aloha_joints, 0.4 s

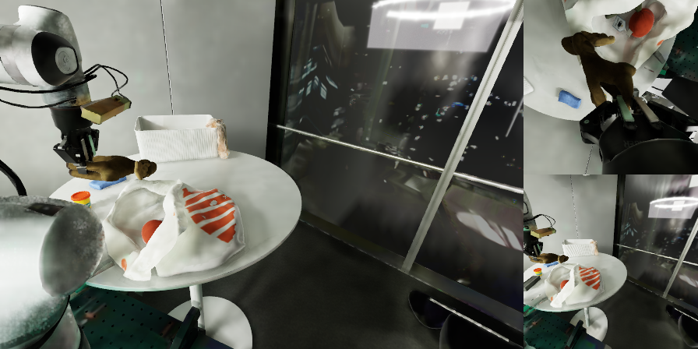R joints 27 -25 16 -148 12 129 -79, 304 291 194, 2 8 -100, -92 -39 -5, 21. Camera -60 -342 488, 84 32 -44, 38 -92 6
[0.464, -0.429, 0.275, -2.584, 0.207, 2.245, -1.379, 0.24]

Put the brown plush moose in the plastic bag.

[0.494, -0.600, 0.148, -2.669, 0.228, 2.077, -1.606, 0.00]
